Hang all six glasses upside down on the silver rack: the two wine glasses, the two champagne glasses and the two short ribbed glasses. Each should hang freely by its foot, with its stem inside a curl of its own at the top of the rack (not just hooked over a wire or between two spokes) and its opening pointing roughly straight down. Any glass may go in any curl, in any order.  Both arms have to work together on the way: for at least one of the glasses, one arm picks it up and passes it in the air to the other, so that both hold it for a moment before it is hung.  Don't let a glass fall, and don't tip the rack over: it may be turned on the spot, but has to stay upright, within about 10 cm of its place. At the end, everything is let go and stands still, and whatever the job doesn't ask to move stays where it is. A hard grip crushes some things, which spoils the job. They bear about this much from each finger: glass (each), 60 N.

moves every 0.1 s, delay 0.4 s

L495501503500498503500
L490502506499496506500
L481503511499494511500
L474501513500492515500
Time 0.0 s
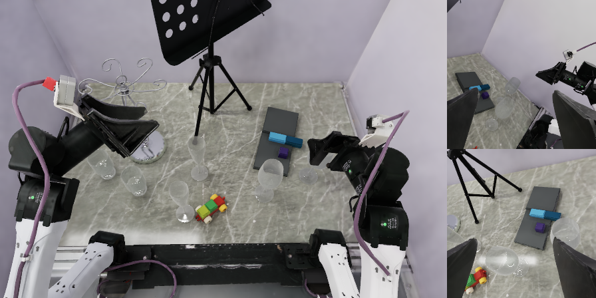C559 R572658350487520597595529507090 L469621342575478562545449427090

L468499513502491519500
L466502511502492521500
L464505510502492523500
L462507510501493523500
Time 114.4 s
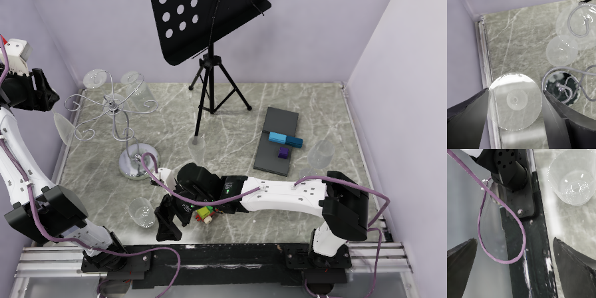C559 R464704310415552486513545589090 L390653384513550586599503483063

R497520523517488488500
R497512525515489490500
R498504526513490492500
R492496530512491494500
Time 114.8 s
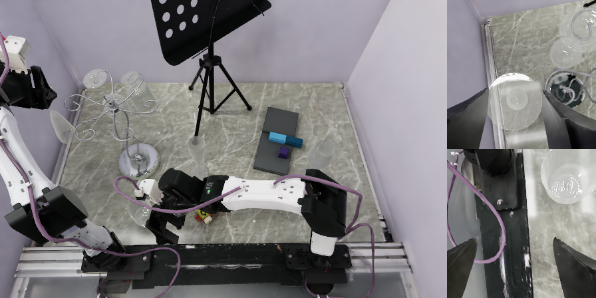C559 R461714311427567486506526596090 L389652384510550586599507485063

R493497529511492495500
R500499518508494495500
R501498513506495495500
R500495510505496496500
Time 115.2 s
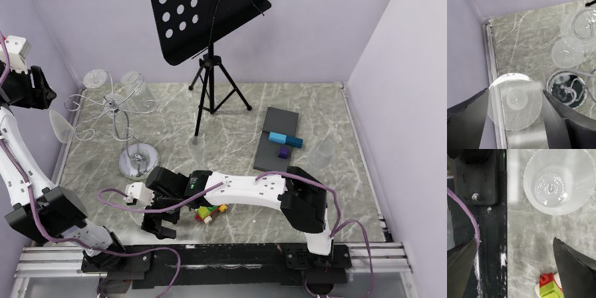C559 R458719317435575488497513599090 L389652385510549586598508484063

R496492511505497498500
R497492512504498498500
R498493512504498498500
R498493512503498498500
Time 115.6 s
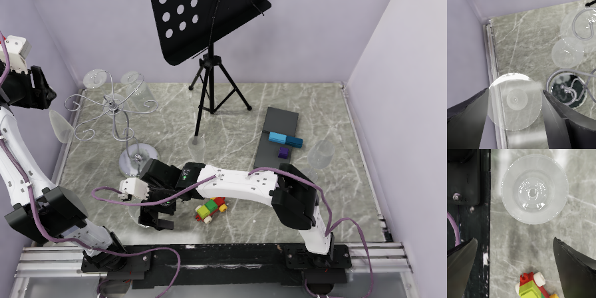C559 R457719322438578490492507599090 L389652385510549586598508484063

R498493512504498498500
R500494509503498498500
R501495507502499498500
R502497505
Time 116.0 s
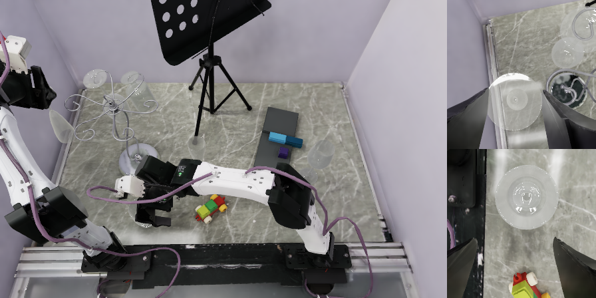C559 R455717325439579491489503599090 L389652385510549586598508484063

R502497504
R501497505
R501496505
R501496505
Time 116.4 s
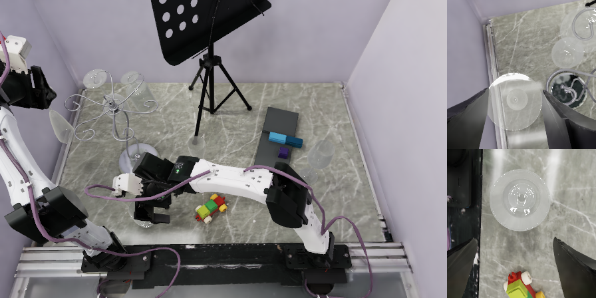C559 R454716326440579491488502599090 L389652385510549586598508484063

R501498503
hold
hold
hold
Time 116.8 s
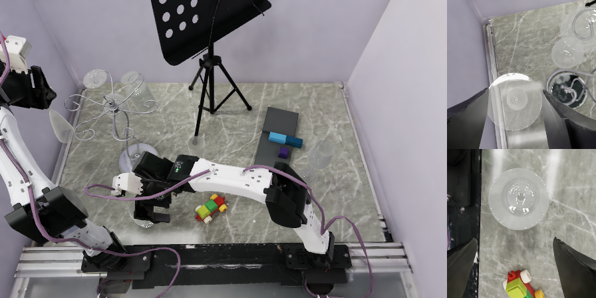C559 R454716327440580491488502599090 L389652385510549586598508484063

hold
hold
hold
L505500494500498499490
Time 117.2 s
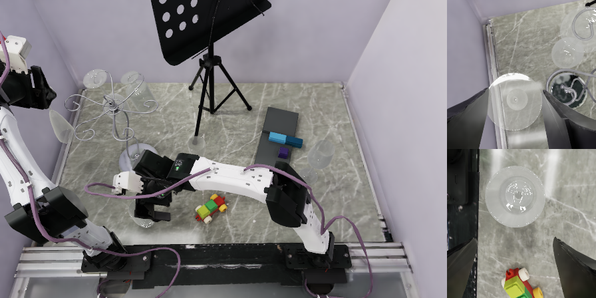C559 R455716328441580492488501599090 L389652385510549586598508484063

L509499488500495499490
L513500482500492499490
L514500477500489499490
L512499477500488500490
L507499481500488500490
L501503488499491500490
L499507491498491499490
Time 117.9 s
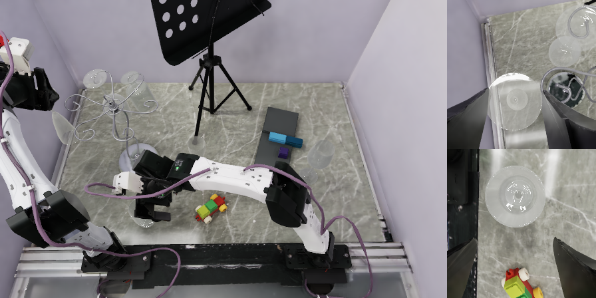C559 R455716328441580492488501599090 L391652383509550586599507486063

L499508491498492499490
L501508490498492499490
L503505488499492499490
L503503487500492500490
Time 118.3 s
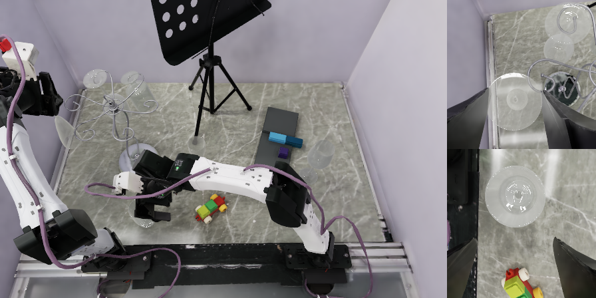C559 R455716328441580492488501599090 L395650378503548588599509492063

L501503490500493499490
L499504493499494499490
L497503496499495499490
L497505497499495499490
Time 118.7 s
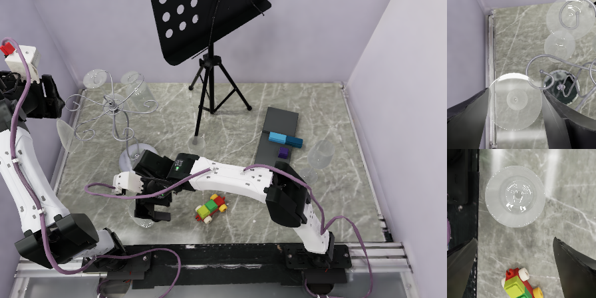C559 R455716328441580492488501599090 L396652376499550587600508496063

L497505497499496499490
L497505497499496499490
L498504497499497500490
L499501497
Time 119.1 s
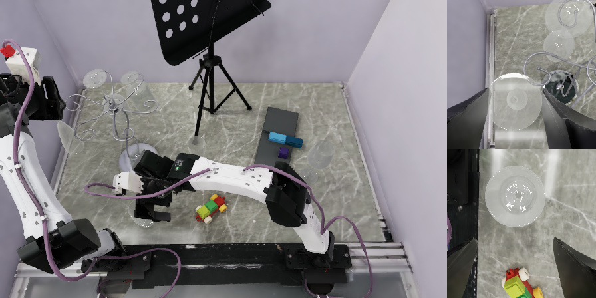C559 R455716328441580492488501599090 L397651375497549587600508498063

L500499497
L500498499
L500500500
hold
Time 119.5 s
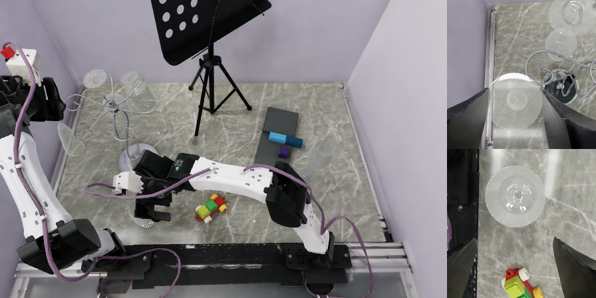C559 R455716328441580492488501599090 L396653375496550586600507501063

hold
hold
R492505499 L508502501
R484511499 L516503502
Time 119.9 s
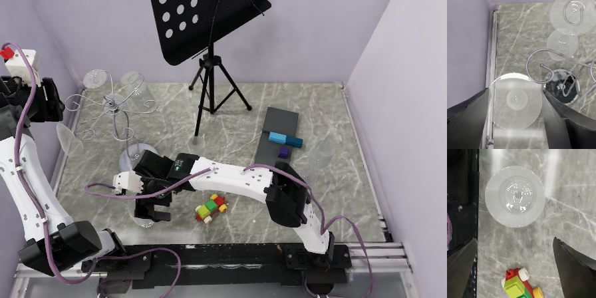C559 R455716328441580492488501599090 L396652374494550587600508502063

R478518499 L522504503
R476524498 L524501502
R480525495 L520499502502497500490
R481521494 L519499502501497500490
R485517495 L515500504501496500490
R486513496 L513500505501496500490
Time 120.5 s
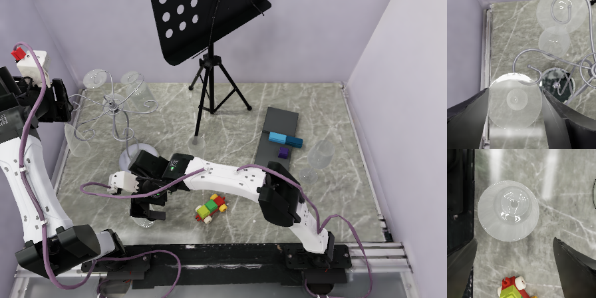C559 R450719329440580492488501599090 L402654375497551586600508499063

R490507498 L510500507501496500490
R494503498 L509500508501496500490
R497500498 L507498510501496501490
R498499498 L505499512501497501490
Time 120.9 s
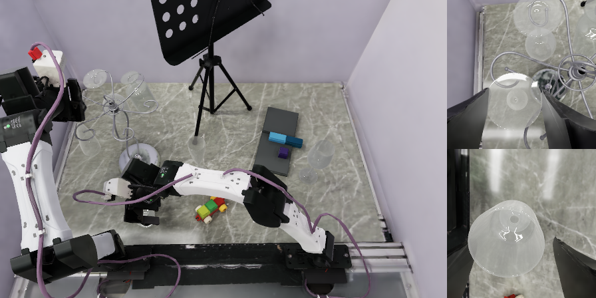C559 R445726328441581492487501599090 L409654376497550586600508498063

R499499497500500500460 L502500514500497500490
R499500497500500500460 L500501517500497500490
R500500498500500500469 L498500518
R501500499500500500483 L497496519
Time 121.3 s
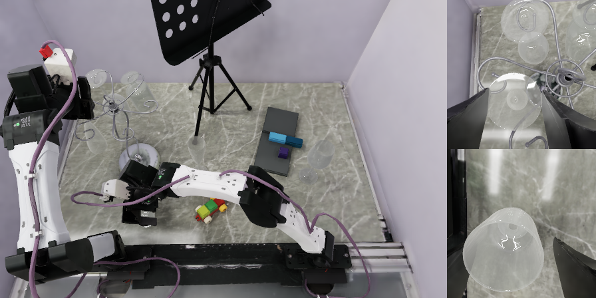C559 R443728328441580492488501599090 L414654378497550587600508499063

R501500499500500500482 L494492518
R501500499500500500482 L492488519503498501490
L489486518504499501490
L487486517504499501490
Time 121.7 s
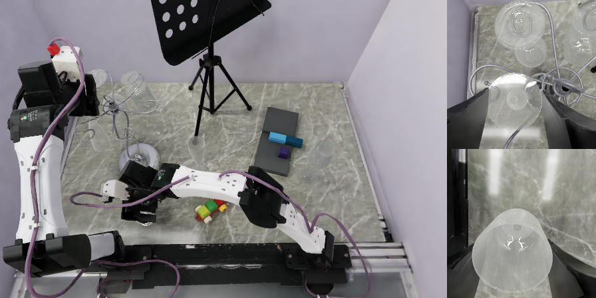C559 R443728328441580492488501599067 L415657382496552585600508500063

R501498499 L485487515503499501490
R501496500 L484487514503500501490
R501491500 L484487512503500501490
R501486500 L484489509503501501490
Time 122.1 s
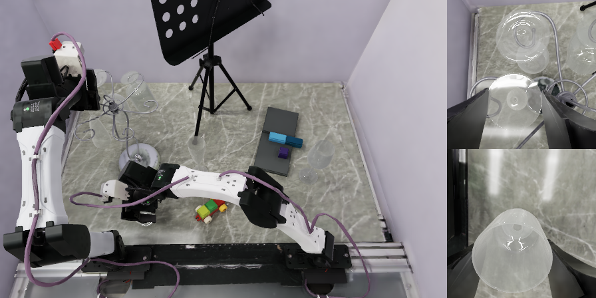C559 R443728327441580492488501599067 L414658386495552585600508500063

R501478500 L484489506503502502490
R500471500 L484488504503502502490
R499473501 L485487501503502502490
R501481500 L487488499503502502490
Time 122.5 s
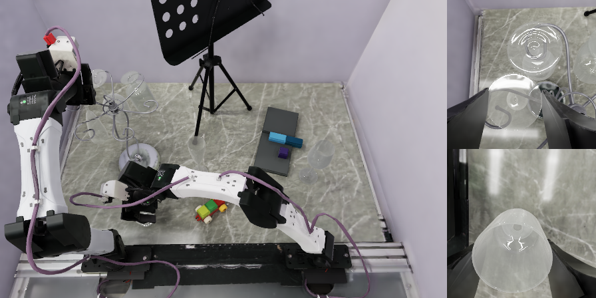C559 R443728327441580492488501599067 L410657390494552585600507503063

R503491500 L489489495502503502490
R504495499 L490490493502503502490
R503494500 L492490490502503502490
R502493500 L494490488503503502490
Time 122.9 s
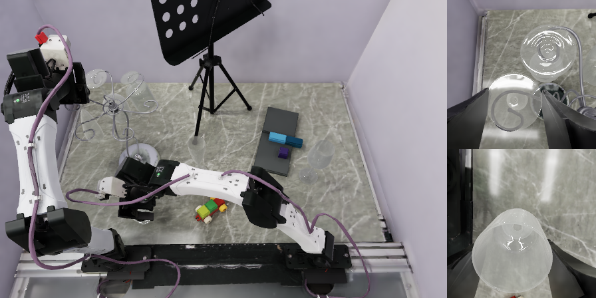C559 R442723327440580493488500599067 L407657390494552585600506503063

R501493500 L498490485504503501490
R500492501 L500491483505503501490
R499492501 L502496484505503500490
R498493501 L502498487506503500490
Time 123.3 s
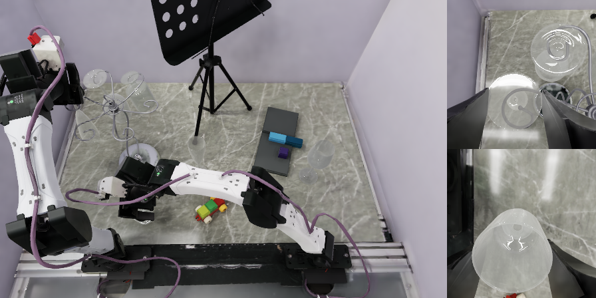C559 R443722327441581492488501599067 L403656389494551586600506504063

R499495501 L503500491507503500490
R500496501 L504501494507502500490
R500497500 L505501496507502500490
R500497500 L505500498507502500490
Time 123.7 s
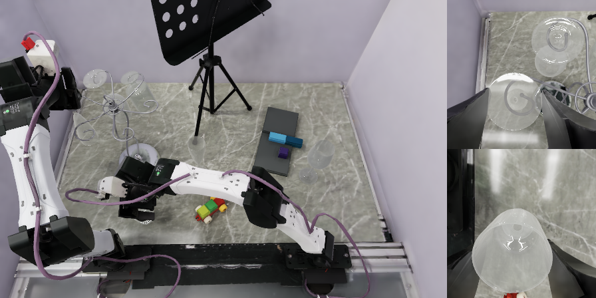C559 R443722327442581492488501599067 L403655384495548587600505503063

R500498500 L506501501506501500490
R500497500 L506501502505501499490
R500498500 L504499503504501499490
R500498500 L502500503503501500490
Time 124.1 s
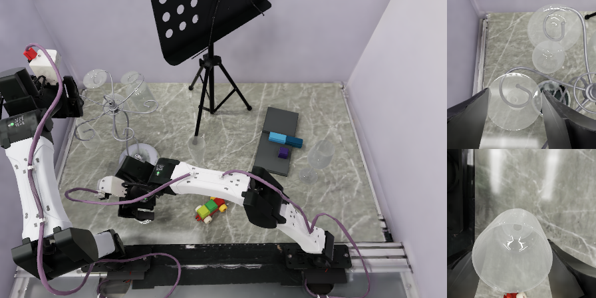C559 R443721327441581492488501599067 L404658382496545589600505502063

R500498500 L501502502503500500490
R500498500 L502504502
R500498500 L502504501
R500498500
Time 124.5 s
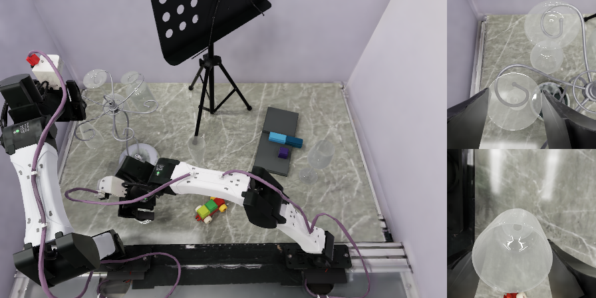C559 R443721327441581492488501599067 L405660382496543590600504502063

R500498500
R500498500
R500498500
R500498500
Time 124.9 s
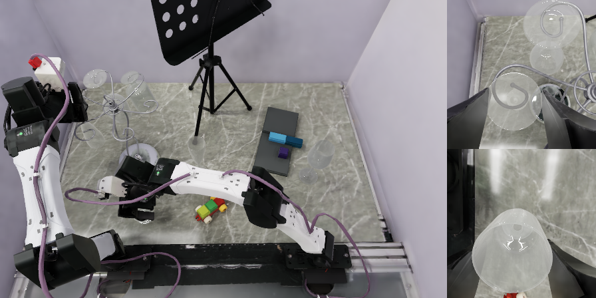C559 R443721327441581492488501599067 L405661382497541591600504502063

hold
hold
hold
hold
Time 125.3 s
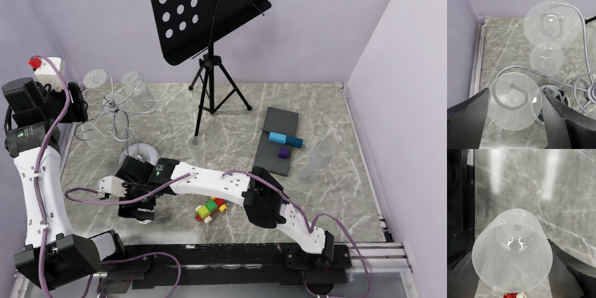C559 R443721327441581492488501599067 L405661382496540591600504502063

hold
hold
hold
hold
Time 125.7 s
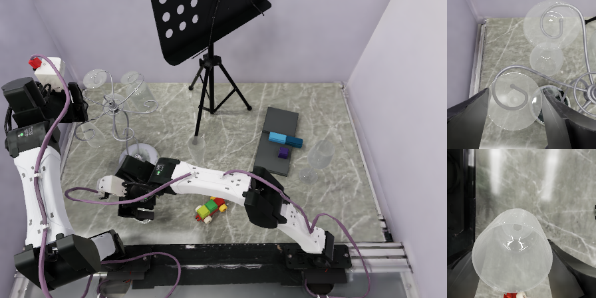C559 R443720327441580492488501599067 L405661382496540591600504502063

hold
R499501500498503501490 L500500500500500500516
R499502500496506502490 L500500500500500500516
R499503501492512504490 L500500500500500500514
R498501502489516507490
R496498504487520509490 L500490497
R494495508486522511490 L500480494
R491492513485523513490 L500470491
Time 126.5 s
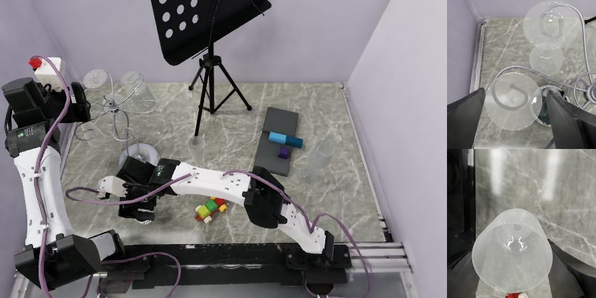C559 R443721327441580492489502599067 L405661382496540591600504502076

R491492516484524513490 L500461490500500498500
R492491517484524514490 L504472490500499491500
R492490516484523515490 L509487490498498484500
R495487515484523516490 L519500484498496477500
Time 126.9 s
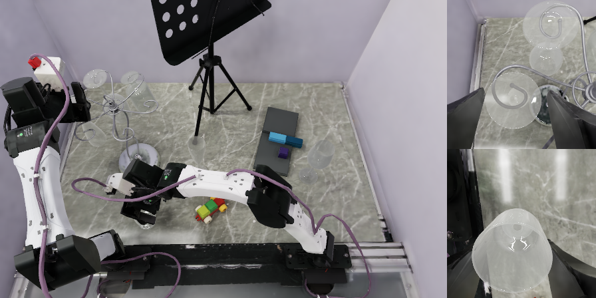C559 R445724326437577495507513599067 L406659382496540592600504502077

R495482516484522517490 L529498479499496474500
R495477517486521518490 L538493474501496473513
R494473518487521519490 L544495471501496473513
R493475515490517516490 L536501477499497477510
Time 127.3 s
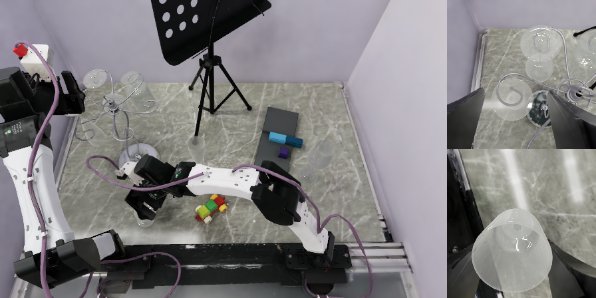C559 R446725330429571500527527592067 L407649380497536593600499503077

R493473515491516516490 L532506479497496477500
R493472517491516516490 L530508480496495477500
R495475517492515514490 L528510482496495480500
R497471520492517515490 L530508479497495479500
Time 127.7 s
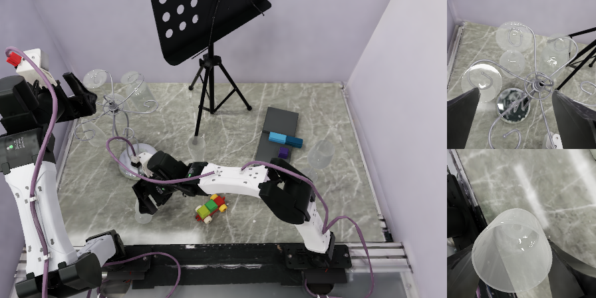C559 R447722334422562506541543581067 L418645372503532595597477505089

R496468521492518516490 L529505477498494479500
R497470519493516514490 L523507481497494481500
R497466522492516516490 L524507481497494479500
R498462524492517518490 L524509481497494478500
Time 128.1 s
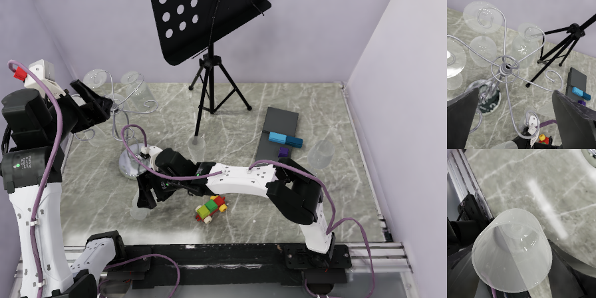C559 R447716336417554511545554571067 L429645366509530595591458505089

R498470522493515515490 L518509486496494482500
R501466523492515518490 L519510486497494480500
R501461524491516520490 L516509488497492479500
R508458525490516523490 L521515488498493476500
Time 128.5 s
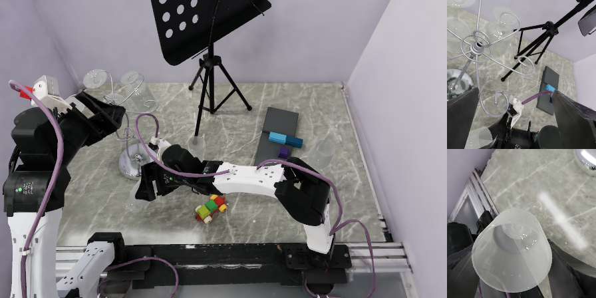C559 R448709339413546519547565560067 L440643357514525596581442503089

R511453527490517526490 L523512489500493474500
R516451526491516528490 L517511496501490473500
R520452525491515530490 L513508501501489474500
R525454524491513531490 L508503506502488477500
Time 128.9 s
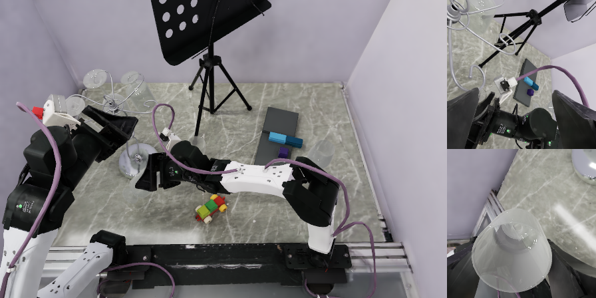C559 R450702343411537526545575548067 L449647350521524595569427503089

R529456523491512532490 L505499508502488480500
R532457523491510533490 L501496509502490486500
R533457521492509533490 L498495508502492492500
R534457521491507534490 L495495507502494496500
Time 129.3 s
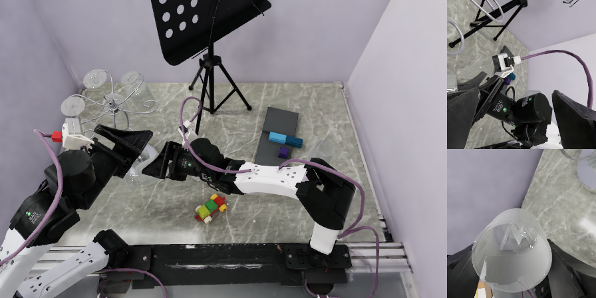C559 R456693348409522536535587534067 L458652345527520594550413503089

R535458520491505534490 L496497506501495499500
R534455515490502534490 L496501505500496500500
R532454508490499533490 L498502505499497501500
R522459502493497526490 L498503504
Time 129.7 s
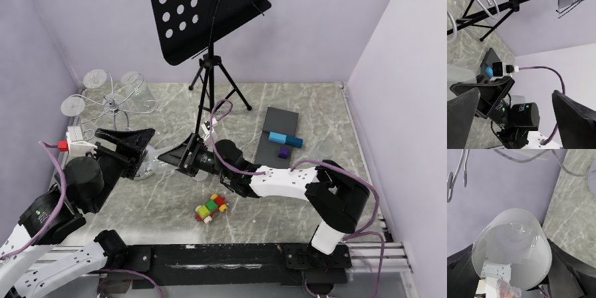C559 R467686354411505545516596521067 L460652346525515596537407505089

R517460495495496523490 L500503503
R514464493495496519490 L500503503
R514471492495496516490 L500502502
R512475494495497513490
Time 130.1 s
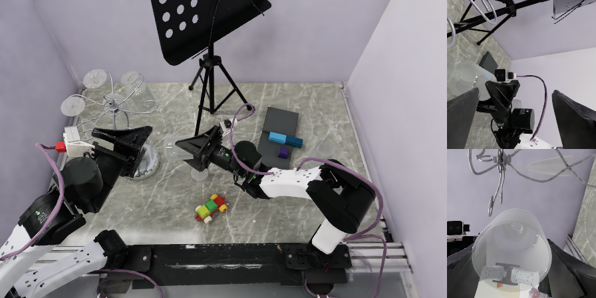C559 R476680359414490550495599511067 L460651347523513597535406504089

R509482498496498511490
R507486500497499509490
R507490501497499507490
R507491502497499506490
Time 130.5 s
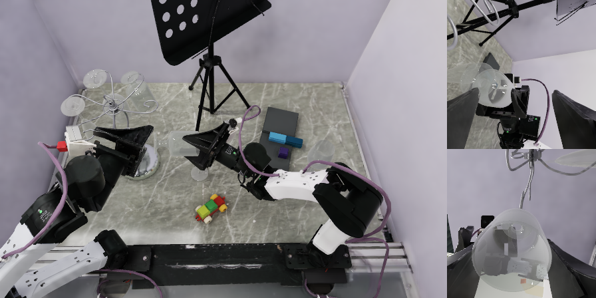C559 R481670356415477548476597504067 L460652347521514597536407506089

R507489501497499507490
R507488501498499507490
R506491501498499506490
R504494503498500505490
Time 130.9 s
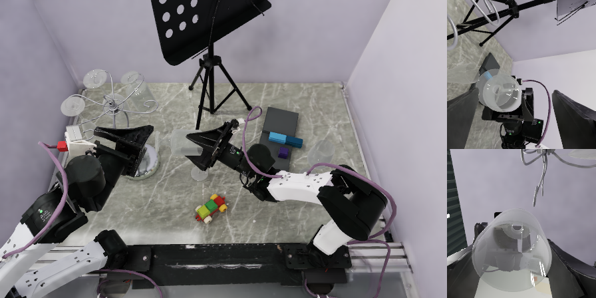C559 R483666355415474546470595500067 L460652348521514597536407506089

R503496504499501504490
R502497505499501503490
R502498505
R502498505
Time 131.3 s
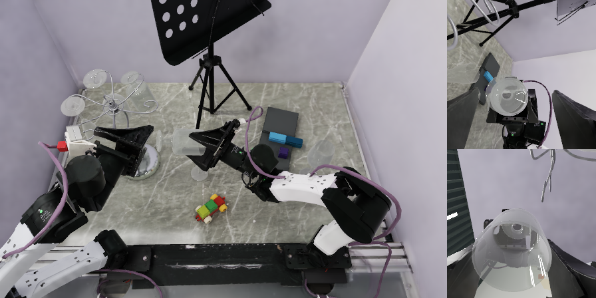C559 R484664353415471545467594497067 L460652348521514597536407506089

R501499505
R501499504
R499501503
R498503503
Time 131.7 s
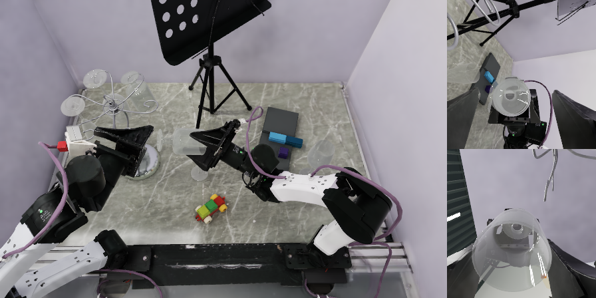C559 R485663353416471545465594496067 L460652347521515597536407506089

R498505504
R498505504
R498505503
R498503503
